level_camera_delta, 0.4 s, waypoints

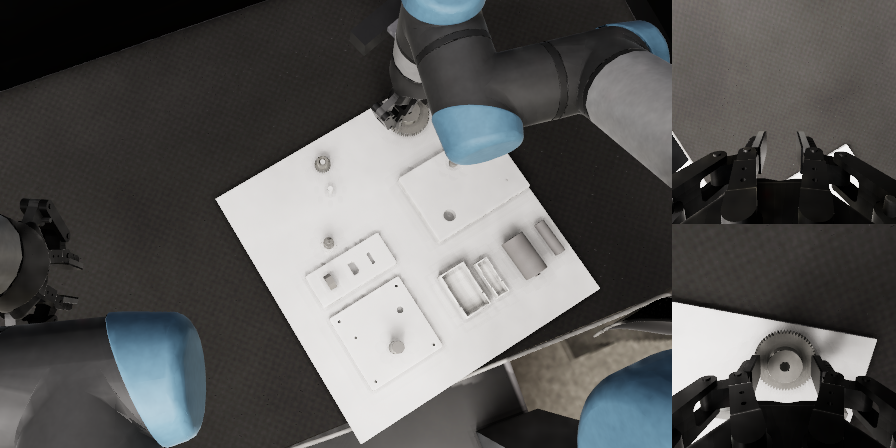R 102 793 333, 0 100 0, 74 0 67, 46. L -273 608 69, 0 100 0, 6 0 100, 28. Camera 833, 0 98 21, 100 0 0

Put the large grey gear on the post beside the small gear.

R500501500500500500460 L500500500500500500499
